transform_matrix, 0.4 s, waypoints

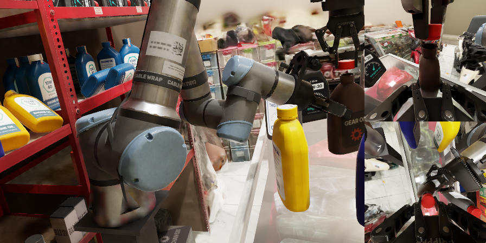R 329 -110 233, -1 1 -100, 16 99 1, 39. L 318 -94 113, 43 -75 -50, -87 -50 0, 50. Camera -555 -6 380, 89 35 -28, 32 -93 -16
right matrix: -0.986 0.164 -0.014 0.329 0.164 0.986 0.008 -0.110 0.015 0.006 -1.000 0.233; gripper: 0.039
left matrix: 0.248 -0.866 0.435 0.318 -0.429 -0.500 -0.752 -0.094 0.868 0.000 -0.496 0.113; gripper: 0.050

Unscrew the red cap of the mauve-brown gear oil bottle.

right matrix: -0.874 0.474 -0.103 0.322 0.461 0.878 0.131 -0.100 0.153 0.067 -0.986 0.240; gripper: 0.024
left matrix: 0.249 -0.866 0.433 0.316 -0.430 -0.500 -0.752 -0.091 0.868 0.001 -0.497 0.115; gripper: 0.084
